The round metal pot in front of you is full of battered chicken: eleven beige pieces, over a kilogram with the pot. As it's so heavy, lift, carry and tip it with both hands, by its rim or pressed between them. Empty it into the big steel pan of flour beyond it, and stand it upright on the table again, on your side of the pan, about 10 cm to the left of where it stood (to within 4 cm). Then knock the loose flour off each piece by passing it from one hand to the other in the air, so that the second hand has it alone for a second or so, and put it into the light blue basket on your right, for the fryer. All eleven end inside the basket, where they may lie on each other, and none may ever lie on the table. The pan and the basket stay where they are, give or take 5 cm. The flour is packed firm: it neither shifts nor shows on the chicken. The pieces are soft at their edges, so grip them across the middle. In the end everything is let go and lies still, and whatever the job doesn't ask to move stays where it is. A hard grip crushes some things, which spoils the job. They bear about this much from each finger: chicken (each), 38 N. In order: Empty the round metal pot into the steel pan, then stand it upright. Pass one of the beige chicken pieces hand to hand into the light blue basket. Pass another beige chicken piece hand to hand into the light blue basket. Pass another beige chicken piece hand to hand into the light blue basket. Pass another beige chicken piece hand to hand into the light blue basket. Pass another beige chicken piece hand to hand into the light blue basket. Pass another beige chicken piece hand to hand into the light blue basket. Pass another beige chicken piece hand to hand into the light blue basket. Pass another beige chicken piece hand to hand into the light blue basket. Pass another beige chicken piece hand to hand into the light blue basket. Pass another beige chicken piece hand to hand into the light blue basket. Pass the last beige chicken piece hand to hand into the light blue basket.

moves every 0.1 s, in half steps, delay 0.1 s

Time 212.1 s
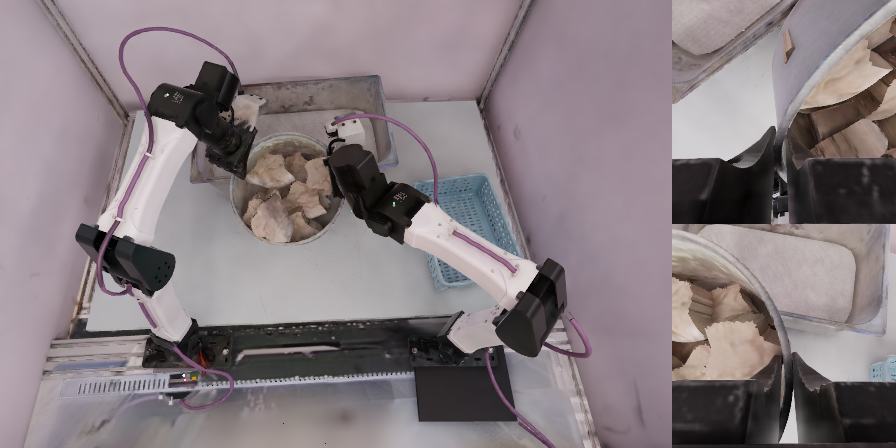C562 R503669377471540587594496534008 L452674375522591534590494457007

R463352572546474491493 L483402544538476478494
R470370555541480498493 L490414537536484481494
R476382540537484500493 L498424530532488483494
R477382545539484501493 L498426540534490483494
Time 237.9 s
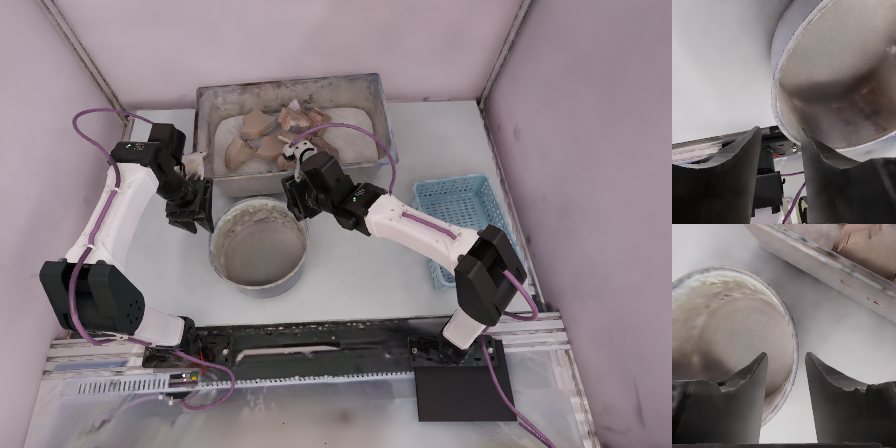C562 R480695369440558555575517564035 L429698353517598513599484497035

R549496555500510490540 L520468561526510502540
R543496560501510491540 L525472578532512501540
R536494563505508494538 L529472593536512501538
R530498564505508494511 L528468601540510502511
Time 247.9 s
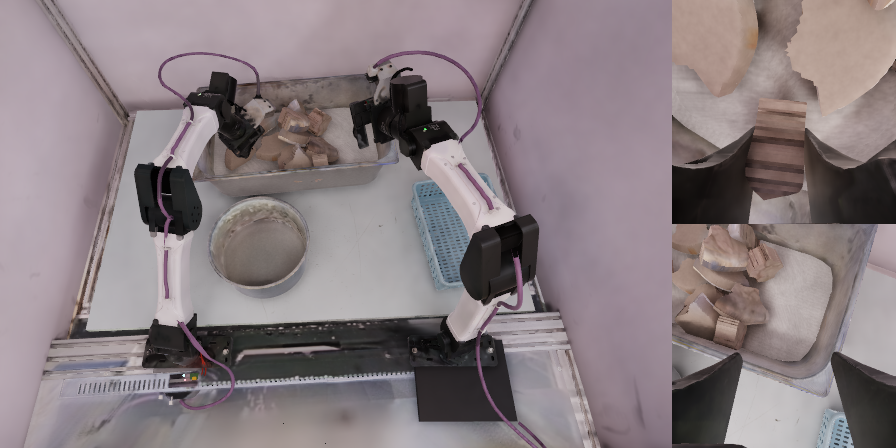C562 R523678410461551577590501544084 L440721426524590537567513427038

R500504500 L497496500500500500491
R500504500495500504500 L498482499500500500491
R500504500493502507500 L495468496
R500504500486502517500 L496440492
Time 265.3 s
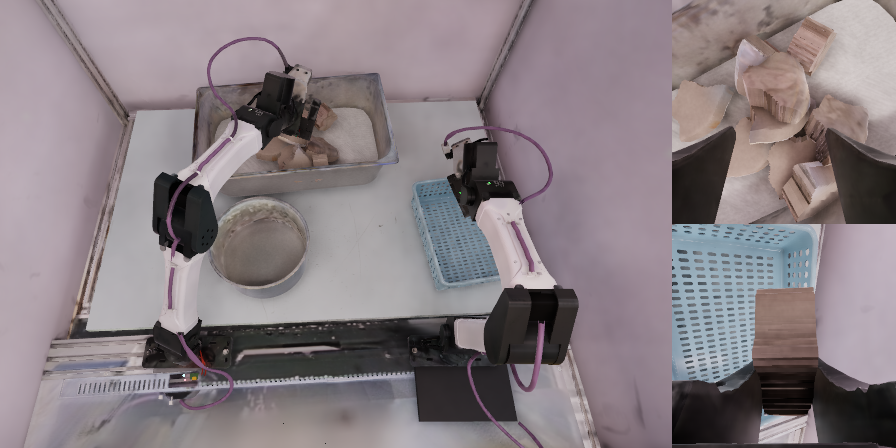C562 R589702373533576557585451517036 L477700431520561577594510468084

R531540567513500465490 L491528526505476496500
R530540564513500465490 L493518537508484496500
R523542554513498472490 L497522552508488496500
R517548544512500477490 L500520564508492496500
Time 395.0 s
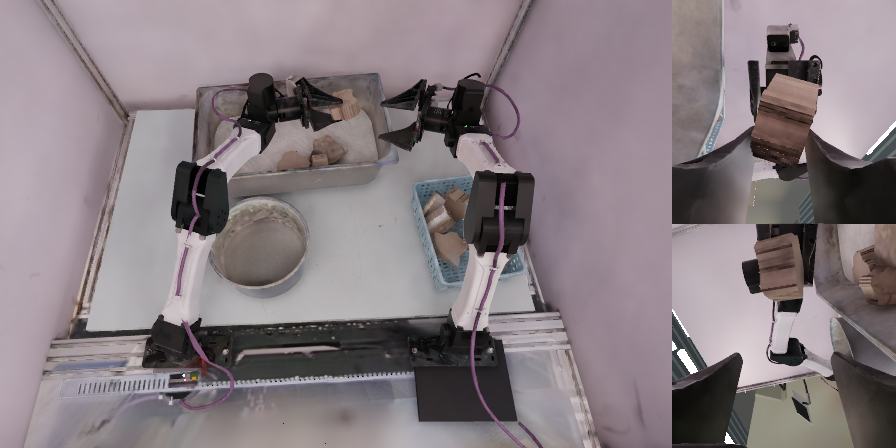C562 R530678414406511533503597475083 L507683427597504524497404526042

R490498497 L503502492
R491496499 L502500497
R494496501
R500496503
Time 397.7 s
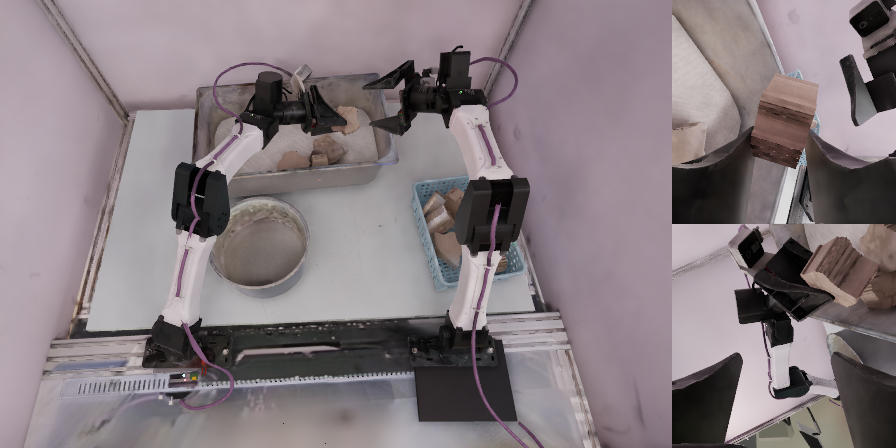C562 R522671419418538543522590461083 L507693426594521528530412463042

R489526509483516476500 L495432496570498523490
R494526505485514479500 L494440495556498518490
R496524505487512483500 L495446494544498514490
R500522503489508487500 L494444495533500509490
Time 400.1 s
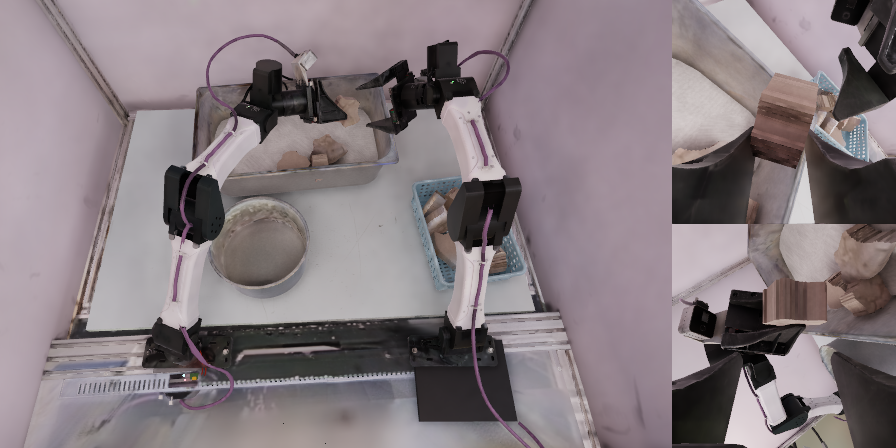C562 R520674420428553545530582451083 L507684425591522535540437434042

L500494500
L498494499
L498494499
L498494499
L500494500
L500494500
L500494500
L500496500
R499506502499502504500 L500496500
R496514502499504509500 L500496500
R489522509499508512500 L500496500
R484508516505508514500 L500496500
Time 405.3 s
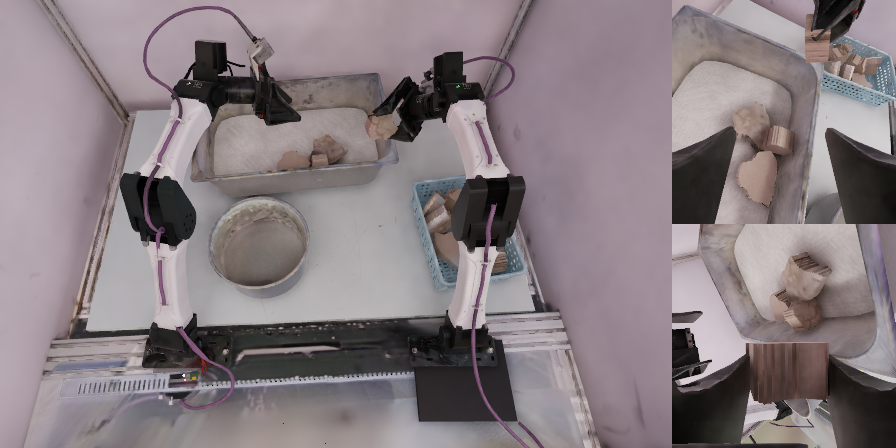C562 R531686417436563544558577473060 L479674419594527523530470410084

R580498427513482458490 L439630486506528522500
R579506424510482458490 L443620483509526519500
R578504423510482458490 L446612486508524516500
R577498427512482459490 L449614485508522513500
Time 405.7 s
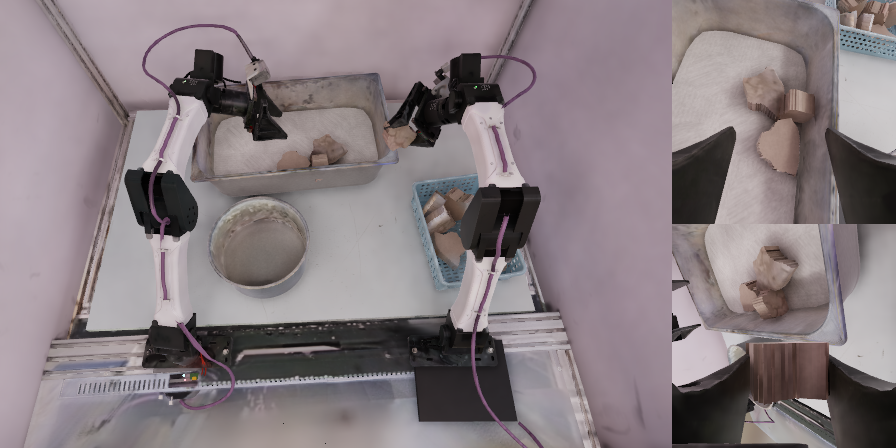C562 R542685408445571544574566487060 L470688418592537514522483404084

R575498426511484461490 L451616487506522512500
R575500423511484461490 L452618488505520511500
R575500423510484463490 L453624486502520511500
R573500422510484463490 L455628487499518512500
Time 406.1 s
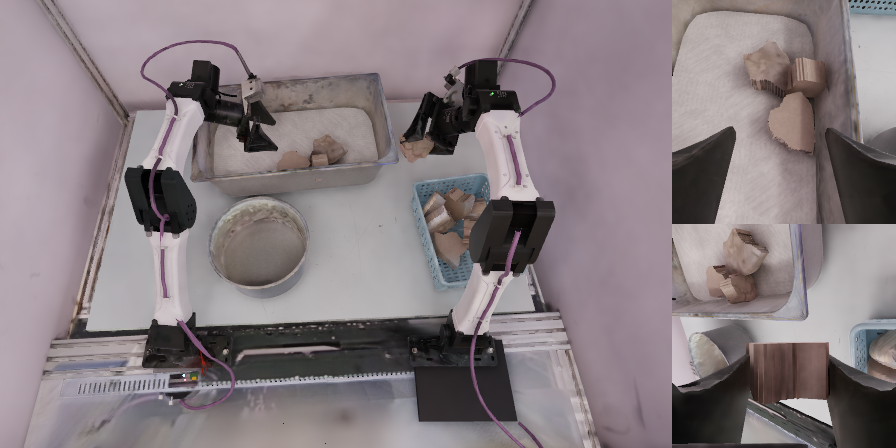C562 R550685401451575546583555498060 L465696417591541511514494401084

R572500424509486464490 L454630484496516512500
R571502423509486464490 L463618483493512510500
R571504423507486466490 L466602483490508507500
R569504421507486466490 L474580484486504505500
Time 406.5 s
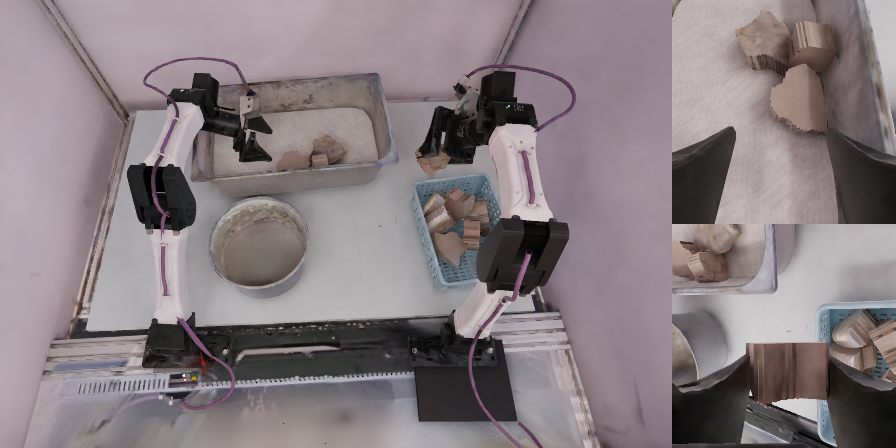C562 R560685391460578549591541510060 L461707417590544507507502400084

R568504423507486466490 L479566485485502504500
R566504422505486466490 L482564484482500504500
R565504424506486467490 L482562484480500503500
R564506421503488468490 L482558487480500503500
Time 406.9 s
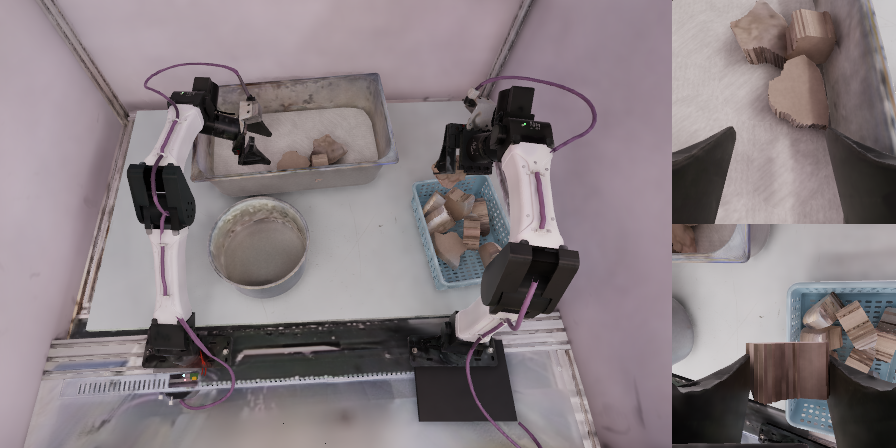C562 R568685383466579552594528518060 L461708417589544506505504400084

R562508421502488470490 L482554487480498503500
R546506440500492476490 L484550488482498502500
R540508445498492479490 L489530492489498502500
R535510449497494483490 L495510494494500501500
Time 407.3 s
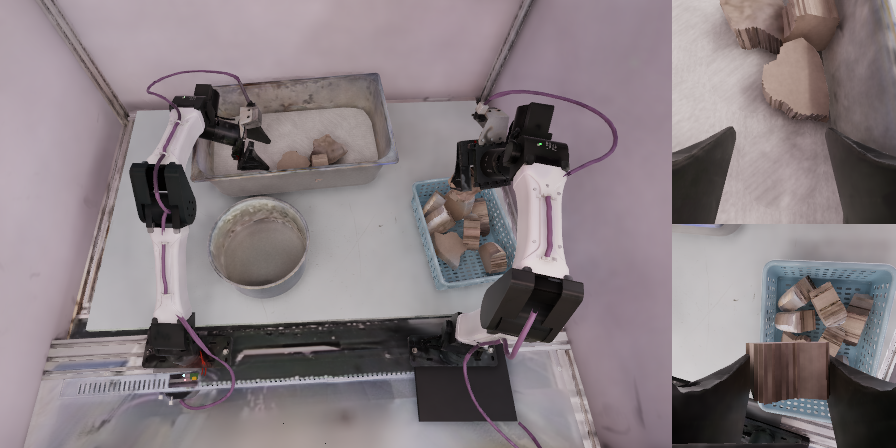C562 R575684374473579555596515525060 L459715416589545504506498400084

R535512449494494484490 L501502496
R533510450496496485490 L504502495
R521506461495498489490
R517508463494498491490
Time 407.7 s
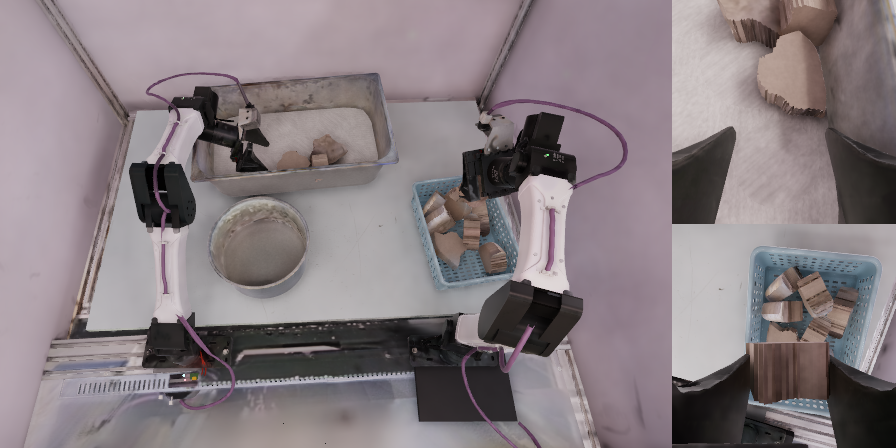C562 R580685370477579557595507529060 L458715415589546503506496400084

R516508467493500493490
R519510467493500493490
R519510464493500493490
R517508463493500493490
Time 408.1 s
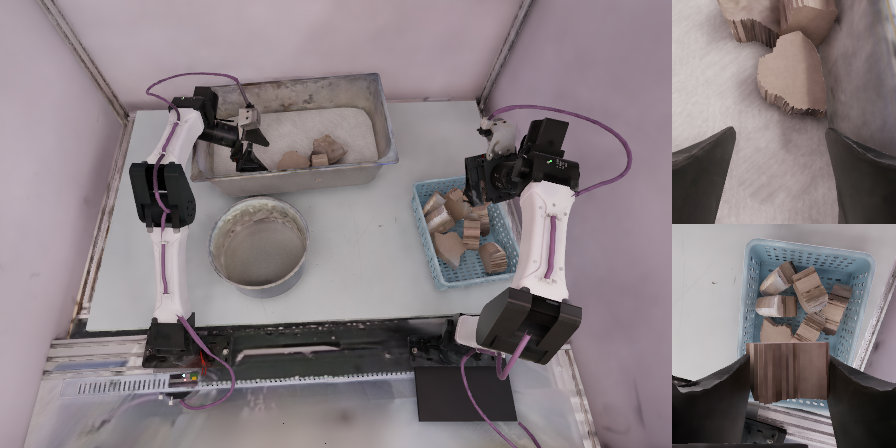C562 R581685368478579557595504531060 L458715415589546503506496400084

R515506466492500494490
R511506471491502496490
R507510473490502497490
R506510475488504499490
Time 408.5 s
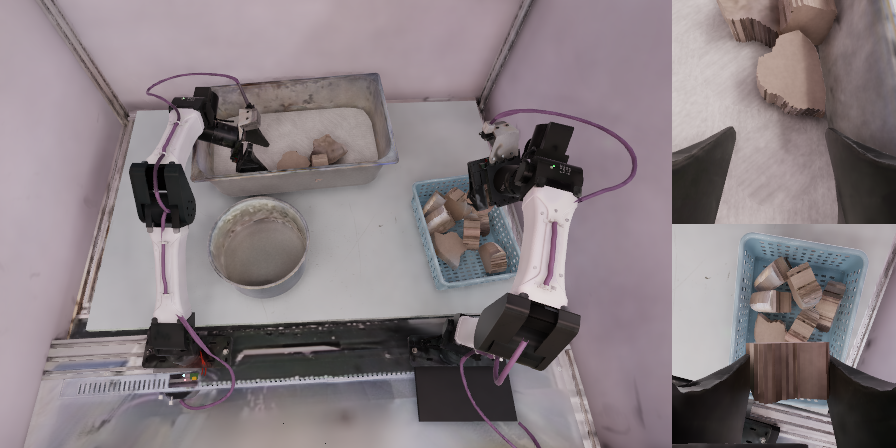C562 R583684366479579558595501533060 L458716415589546503506495400084

R503510475488504499490
R503510475490504500490
R505510476490504500490
R504508478490504500490
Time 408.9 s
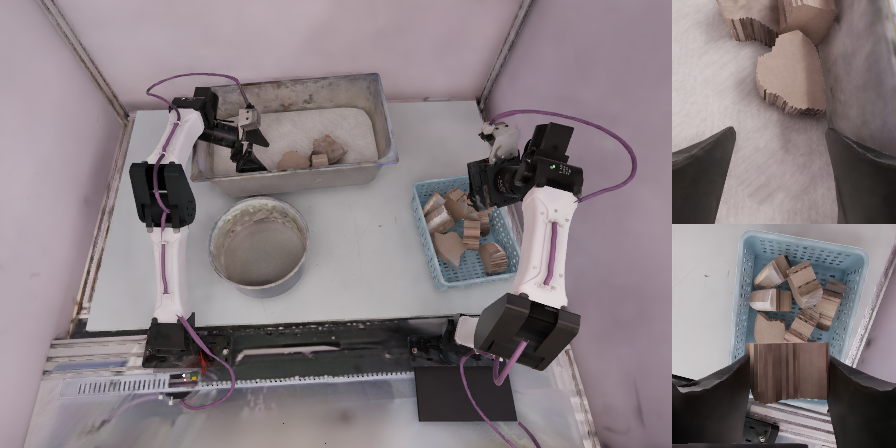C562 R583685366479579557595501533060 L458716415589546503506495400084

R503506485493504500490
R501502491
hold
hold
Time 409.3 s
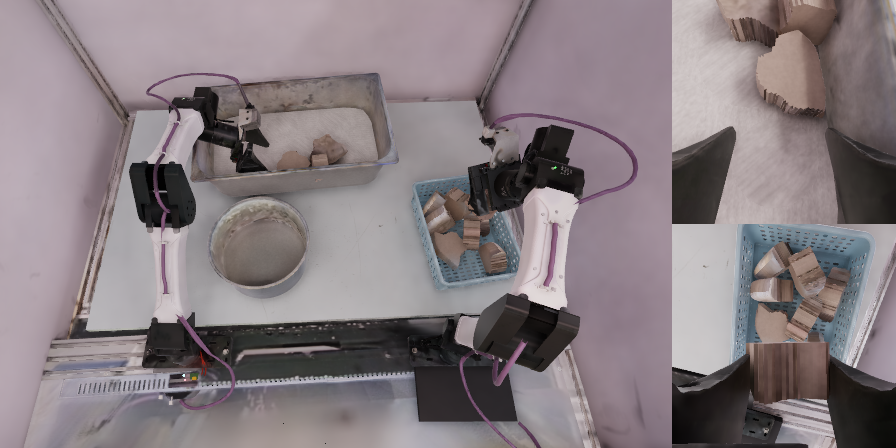C562 R583686363480582554595502531060 L458716415589546503506495400084

hold
R500496503
R500496503
R500496503
R500498503
R500498503
R499498504
R499498504
R502512494498502499490 L504502498504504495491
R504528484496504499490 L511506495507508490491
R507548470494508498490 L517512493510514483493
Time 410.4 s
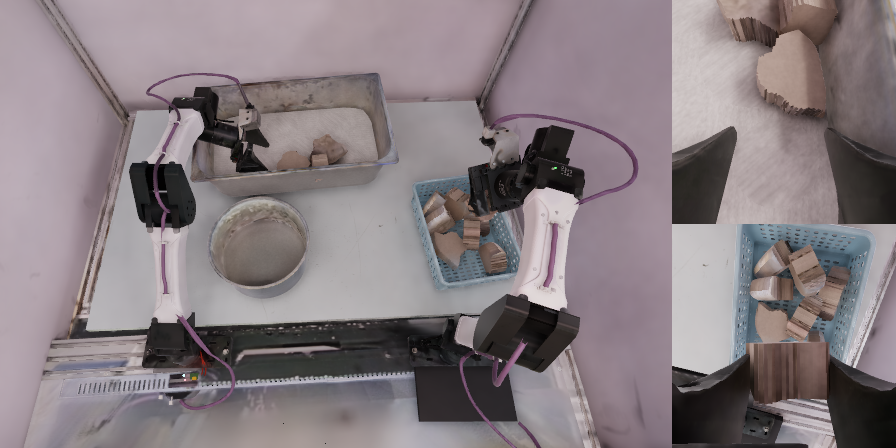C562 R583687362481582554595502531060 L458716415589546503505496400076

R510562463491510496490 L526514492514518478500
R512566462491510496490 L536514491513518475500
R516564467492512494490 L544518490509514477500
R519566467492512494490 L551516490506510482500
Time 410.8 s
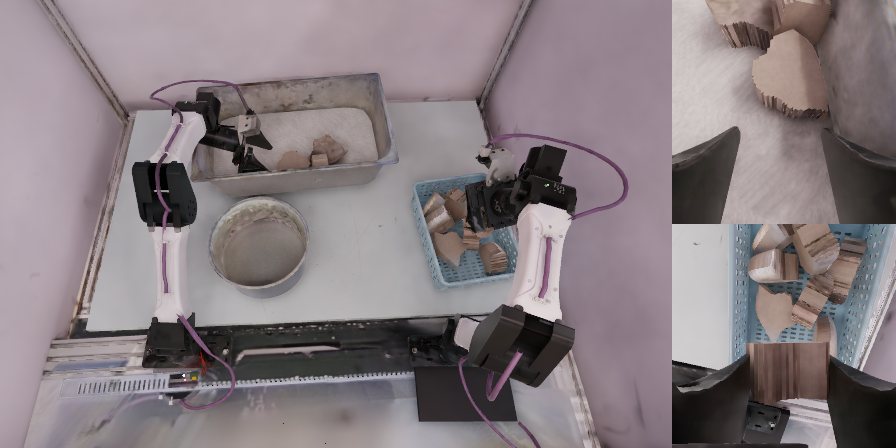C562 R584695355483585550596503527060 L460719415591541500500502400075

R519568467492512494490 L561514494505508486500
R517568466492512494490 L563500501507504487500
R516568467492512494490 L563490506505502489500
R514570473492510494490 L557484507505500489500
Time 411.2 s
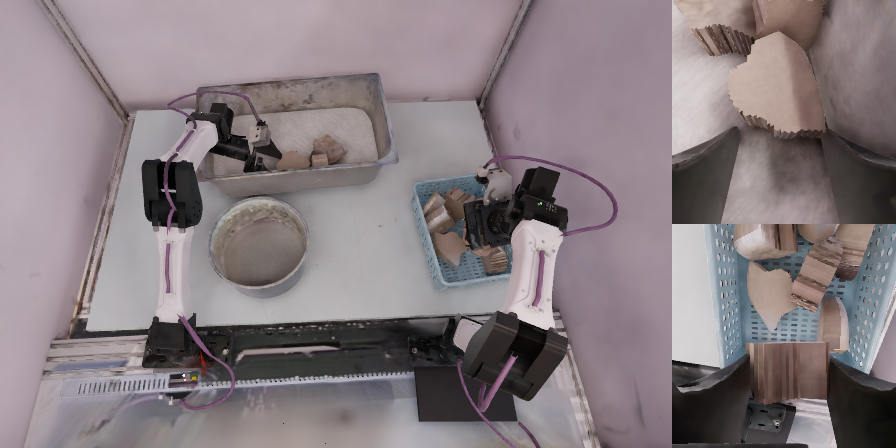C562 R585705348487588546598503521060 L467725412593538497496501400075

R514572481495508494490 L556488508506500495500
R513574492496506495490 L550490506505500496500
R512570501 L539492504
R510554510 L525494503
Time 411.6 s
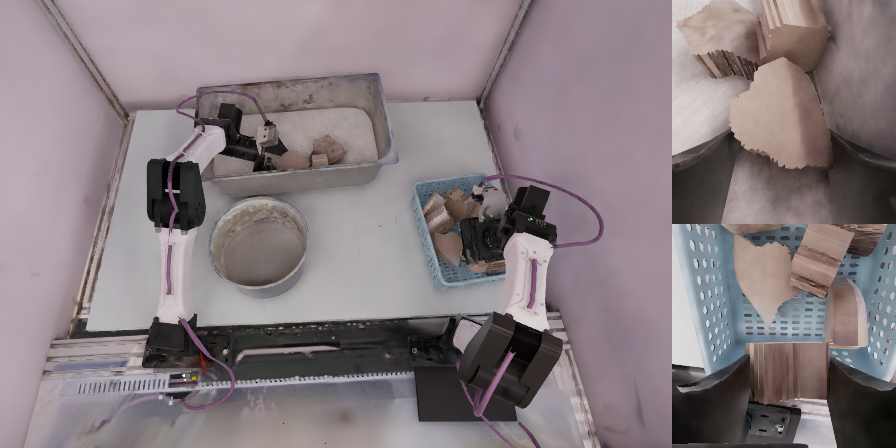C562 R586716344489590542598503518060 L473725413594534497496502400075

R509546511 L516494502
R509542511 L512494501
R506542509 L510494500
R505538506 L510494500
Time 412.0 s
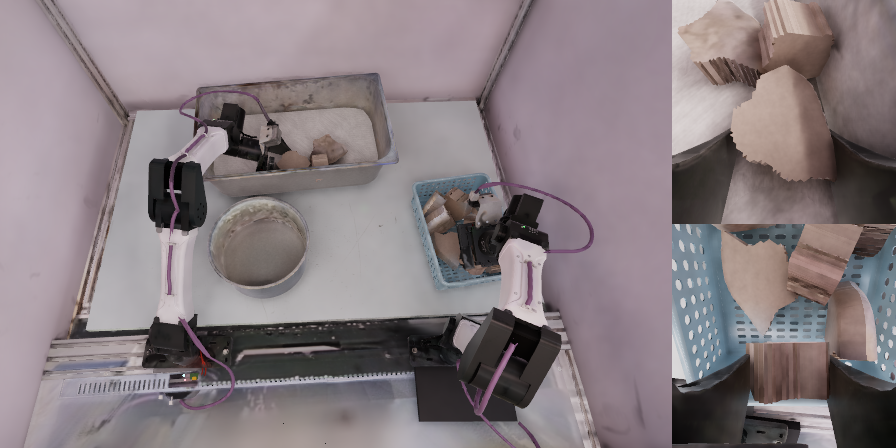C562 R587722344491589544598501518060 L474725413594533498497502400075

R504534505 L508494499
R503530502 L508494499
R502530501 L506494499
R502532501 L503496500
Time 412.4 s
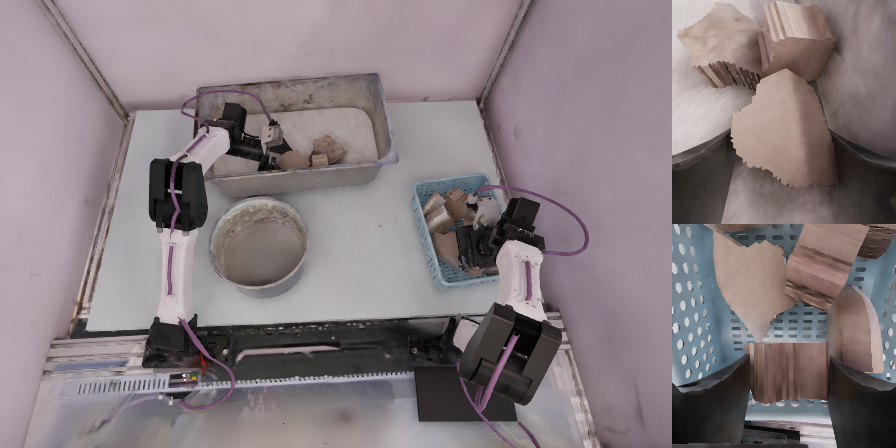C562 R587725345491589545598501518060 L475725413594534498497503400075

R503532500 L498496499
R501528498497502500519 L497496500500500500491
R501520498497502500519 L497496500500500500491
R501516498497502500516 L497496500500500500482
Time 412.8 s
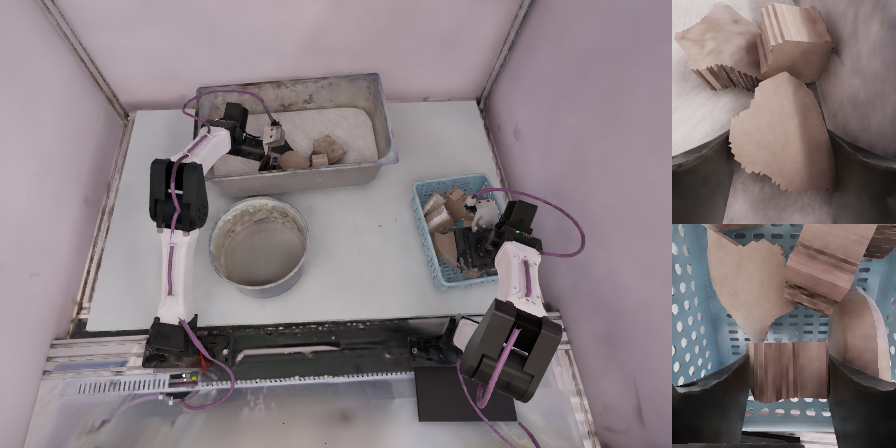C562 R587728345491589545598500518069 L476725413594535498496503400071

R500514497 L496496502501500498482
R501514496 L496496502501500498482
R501514496 L496494502501500498482
R501514496 L497496500501500498491
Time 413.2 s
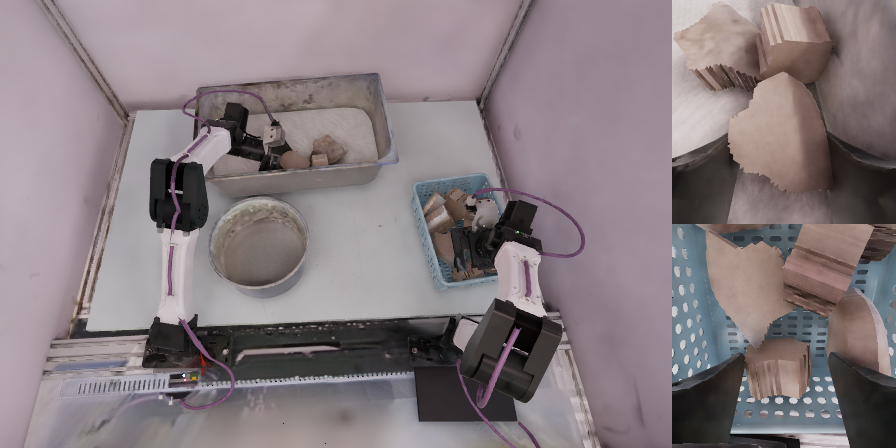C562 R587728346492589545598500518078 L476725413594535498496503400067

R499512494 L497496500501500498491
R500508497 L500496500501500498491
L500496500
L500496500
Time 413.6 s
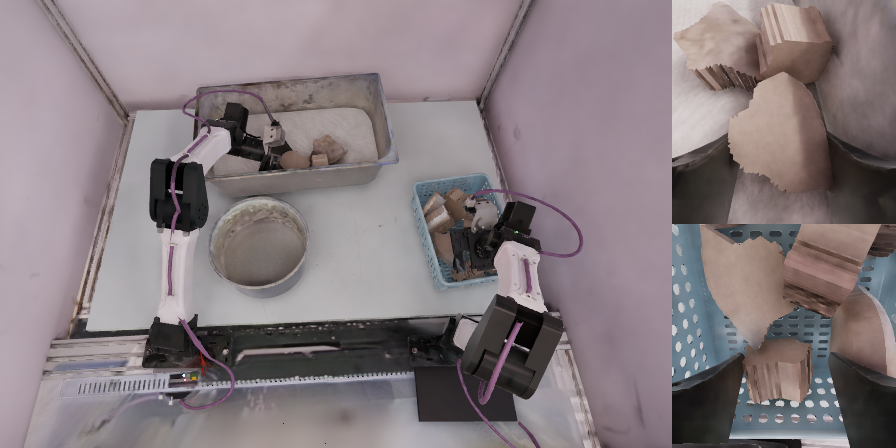C562 R587730345491590544599501517078 L476725413594535498496503400067

L500496500
L501496498
L503496500
L501496498
L502496501
L502496501
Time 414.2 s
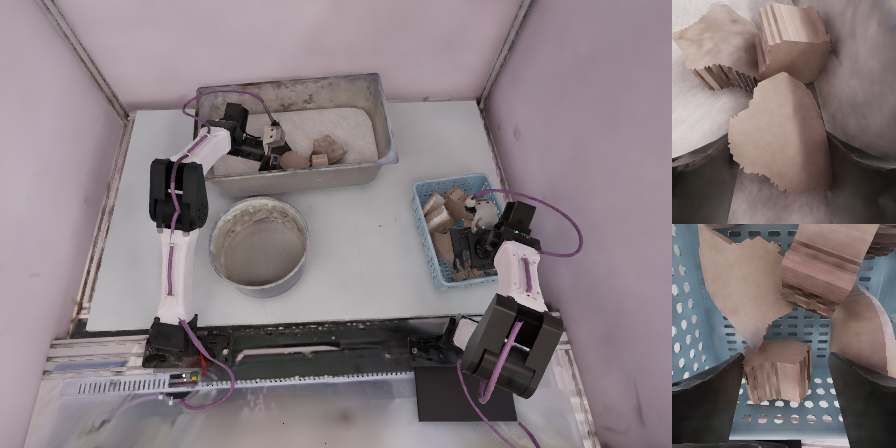C562 R587730345492590544599501517078 L476725413594535498496503400067

L502496501
L500496503
L500496503
L500496503
L502496501
L502496501
L502496501
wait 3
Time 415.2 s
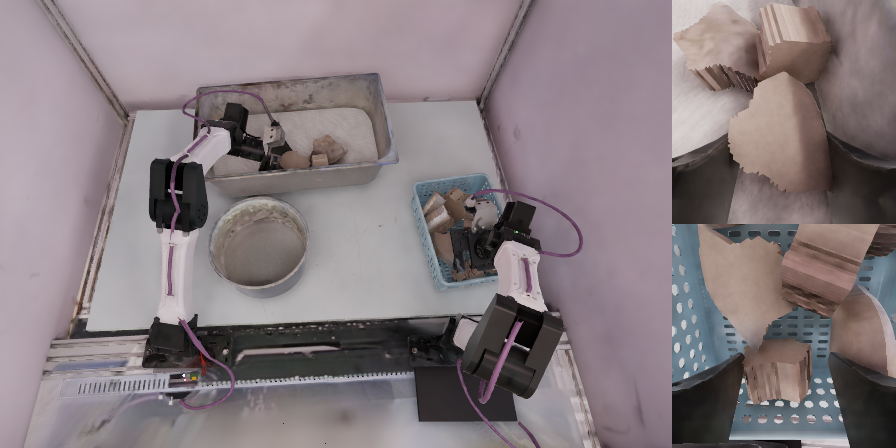C562 R587730345492590544599501517078 L476725413594535498496503400067

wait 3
R500486493 L496484499
R501472488 L490470500
R502436480 L480440500
R504400474 L469414502
R503376485 L470408503
R495376489502494501500 L473420500
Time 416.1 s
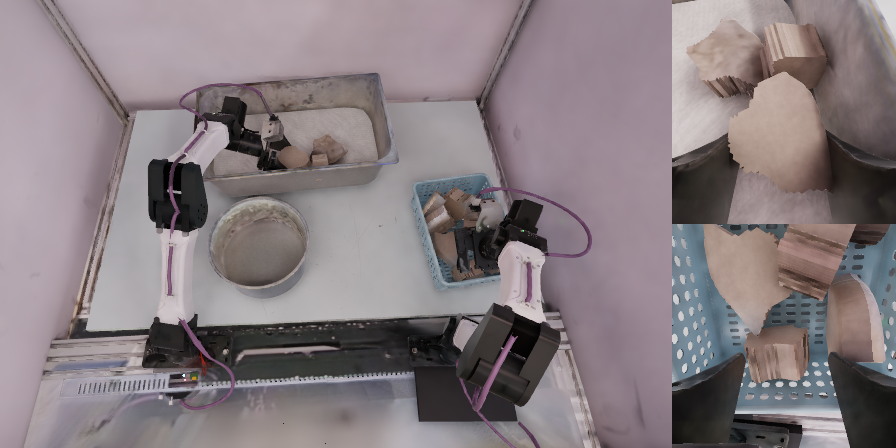C562 R589722343493590544599500514078 L475718414594535498496505400067

R483400486495492506500 L479442492492498497490
R469424495491494516506 L494454491491500496490
R456438510489494522506 L505458494489498495490
R445454529489494529500 L513454499490498493490
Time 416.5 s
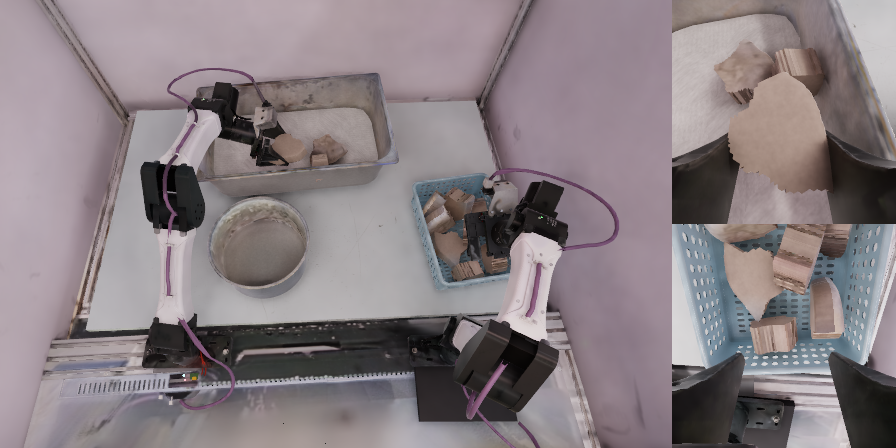C562 R589707345493589545599500515081 L473708415594535499496506400066

R434462541490494535500 L520456500490496493490
R429466547492498539500 L526452502490496490490
R429466550494500540500 L528452503491496491490
R429462555496500539500 L534446505493496490490
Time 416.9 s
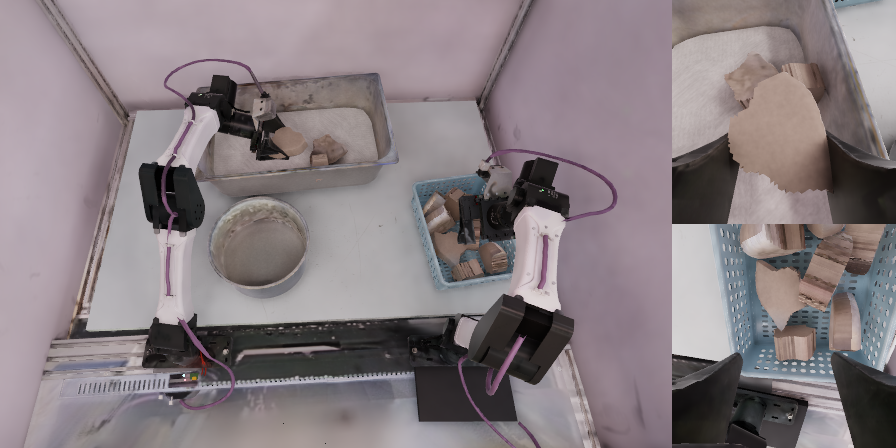C562 R583704352481590540598513516083 L474703415594533500499504400066

R429460555496500539500 L538444505495498489490
R427458556496500539500 L539440508498496489490
R427458556496500539500 L538438512498496489490
R426458555495500541500 L538438512498496489490
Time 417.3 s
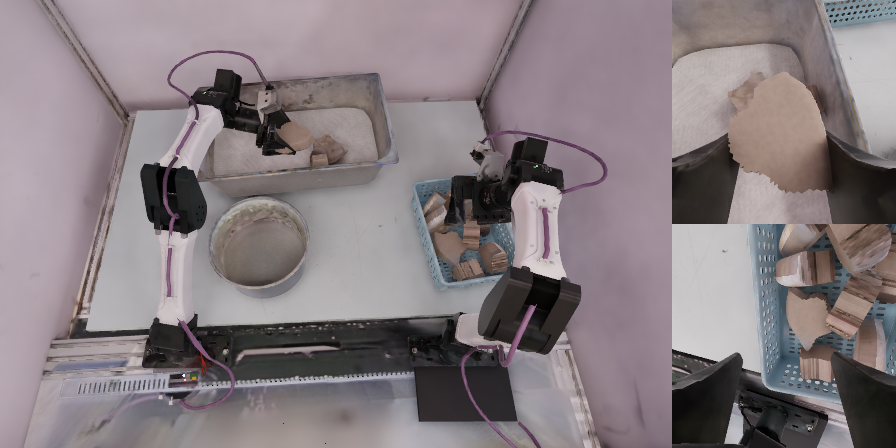C562 R575701361468587537595529515083 L479698416595530501501501400066

R426456555495500541500 L538444512498496489490
R427456553494500540500 L539450514498496489490
R427454553494498540500 L541448515498494489490
R425454552495498541500 L542448513498494489490
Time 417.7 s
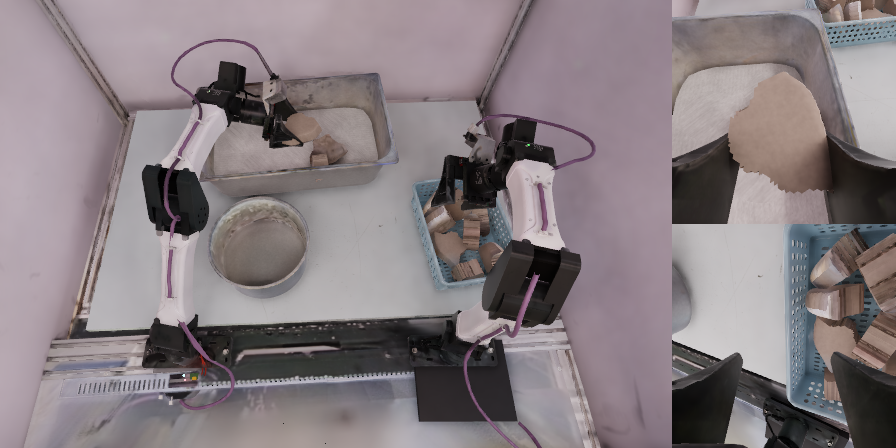C562 R568698370455582535589543513083 L484692418597526503503500400066

R425454552495498541500 L542452513498494489490
R425454552494498543500 L539464514495494489490
R426452555495498541500 L537476514494494491490
R427450556495498541500 L533484516496494492490
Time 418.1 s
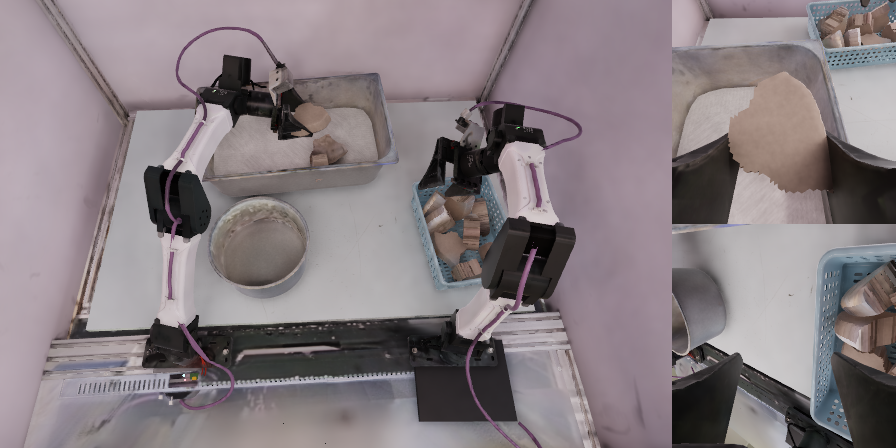C562 R560696379443576533582557511083 L490685419598521504504499400066

R426450555497498542500 L528488515497494493490
R426446558497498542500 L528490515497494493490
R428446559498498543500 L528494515496492495490
R428444562500496542500 L527494517496492495490
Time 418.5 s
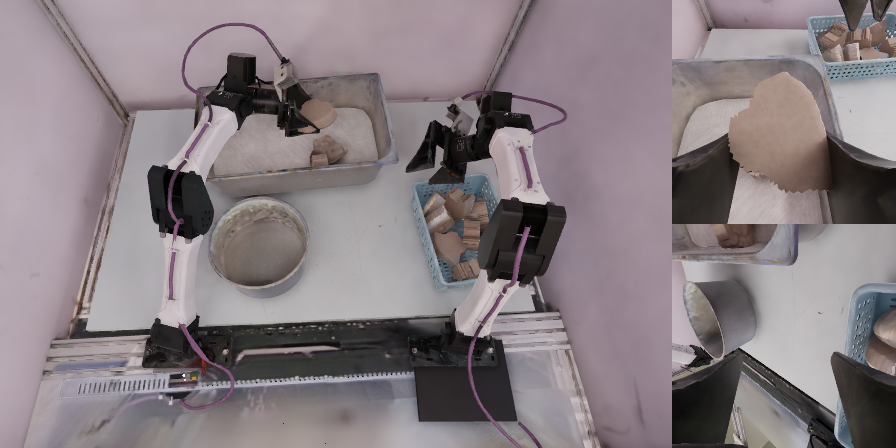C562 R552693388433567530572569507083 L494682420598517504505497400066

R428444562500496542500 L529496518498492496490
R428444562500496542500 L529498521498490496490
R430444560500496542500 L528504523498488496490
R431442559501496543500 L528510525498488496490
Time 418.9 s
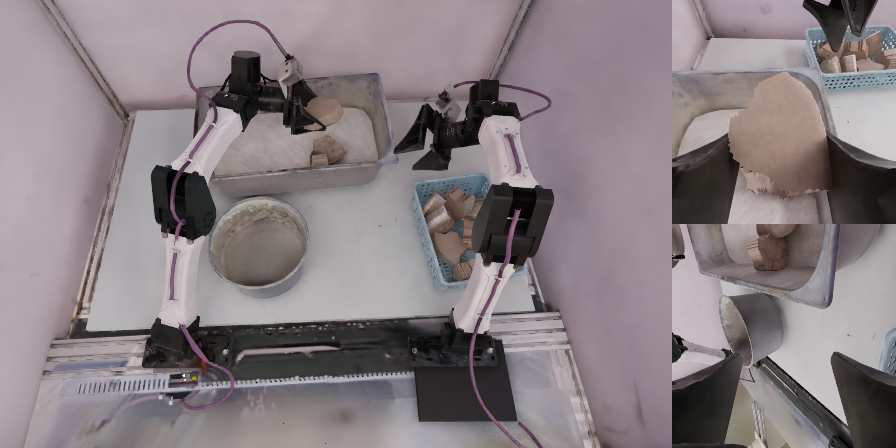C562 R543691399422556529559581503083 L498679420599513504505496400066

R430440560501496543500 L529516528498486496490
R431440561501496543500 L528514530498486496490
R431438561501494543500 L529520531498486496490
R433438558502494541500 L528524533497486498490
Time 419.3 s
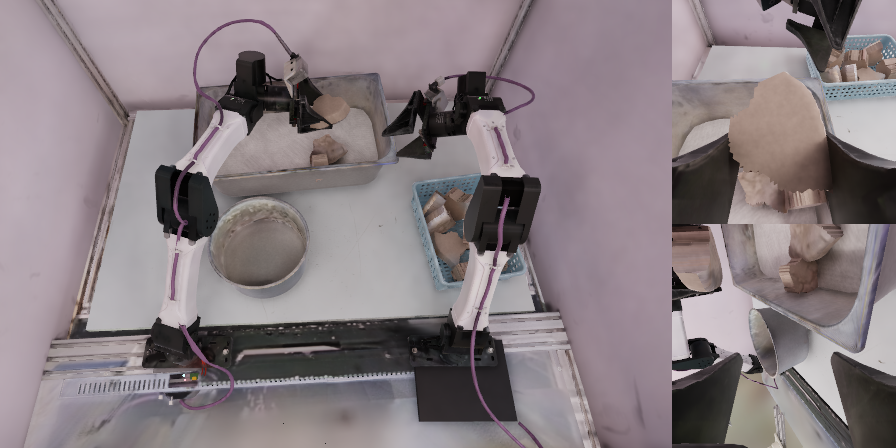C562 R536688407416545529547588500083 L501678420599511505505496400066

R441440551502494538500 L527532531495486496490
R449442540504494532500 L523538534494486498490
R457442533506494529500 L520544534494486498490
R461444526507492525500 L517548534493486500490
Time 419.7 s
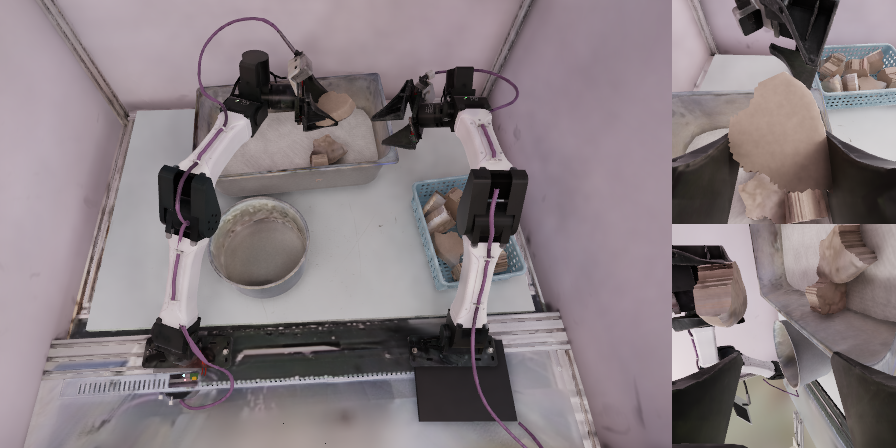C562 R528686416410533529533594496083 L504676420600508506506497400066

R466448523508492523500 L517552534492486501490
R468454517509492519500 L515556533492486501490
R472458512507492517500 L515558533492486501490
R474462508507492515500 L515560533492486501490
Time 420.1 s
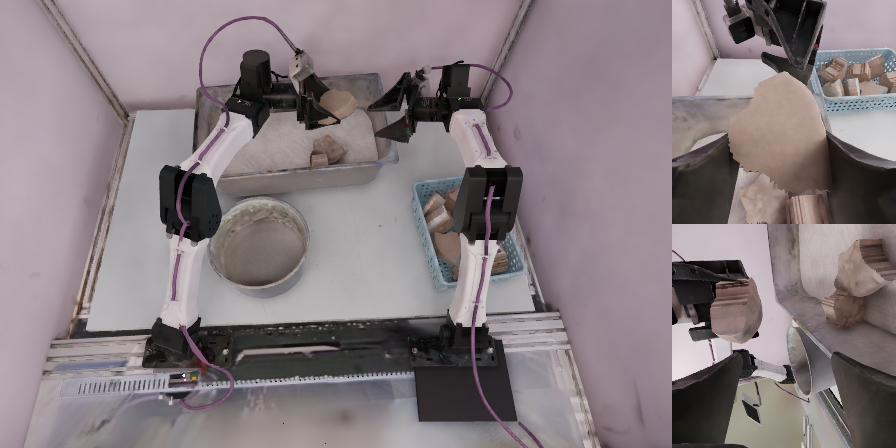C562 R526683419408527530527596495083 L505675420600507507507497400066

R474466508507490515500 L513560534490486503490
R474470508505490514500 L513558534492488501490
R476470505507490510500 L513558534490488503490
R480468500509492509500 L511558533490488503490
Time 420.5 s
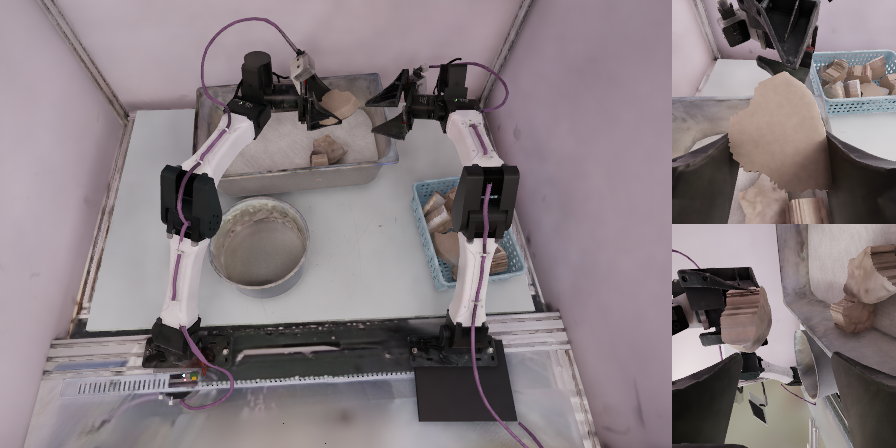C562 R524683422407523529522597494083 L506676421600506507507497400066

R484464496510492507500 L511556533492488504490
R486466492511492505500 L509552531493488503490
R487468491509490504500 L509550531493488503490
R485470489509490504500 L507546527493488503490
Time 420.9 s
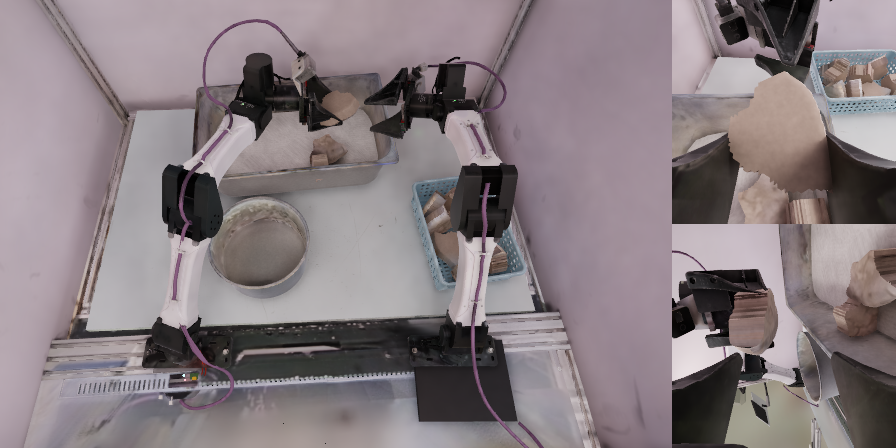C562 R524682423407522529521598494083 L506678422599507508508495400066

R487472491509492504500 L505530521496492502490
R491484491506494502500 L502508511
R496492495 L500490503
R501496498 L500484500
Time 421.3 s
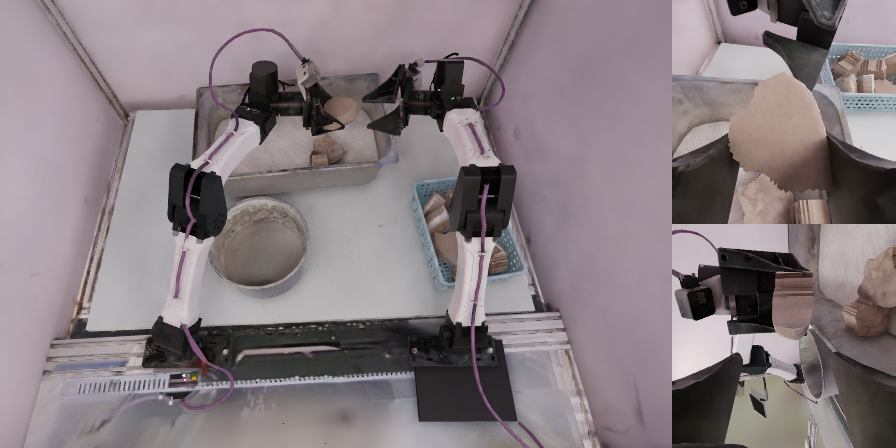C562 R522679421406519526519598498083 L507685425599509512513491401066

R503496500 L500486497
R502496501 L500488497
R502496501 L500488497
R502496501 L500488497
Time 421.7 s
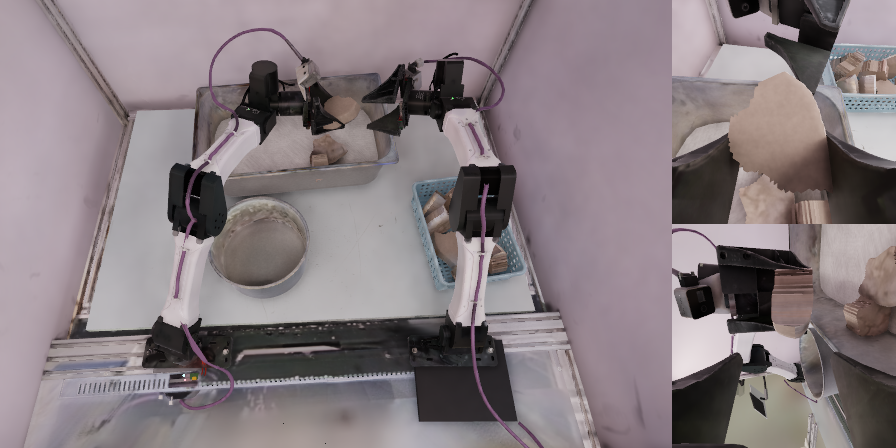C562 R521679421405519526519598498083 L507685425599509513513492401066

R502498501 L500488497
L500490497
L500492497
L500494497
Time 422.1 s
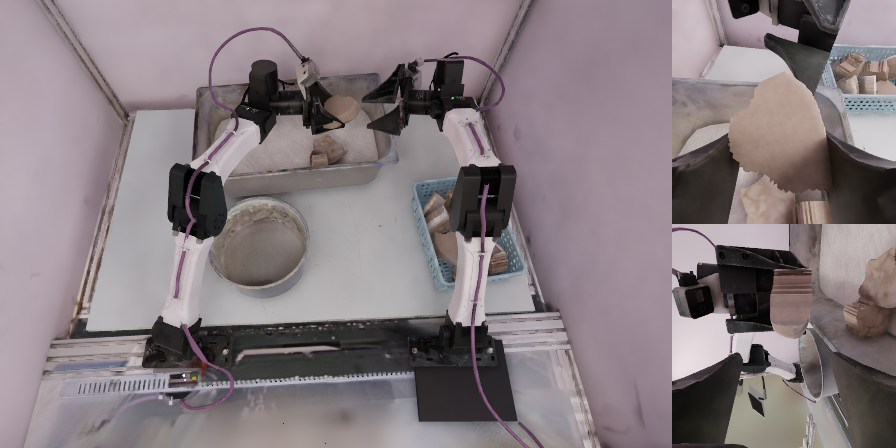C562 R522679421405519526519598499083 L507684425599508513513493401066

L500494497
L500494497
L498496496
L498498496
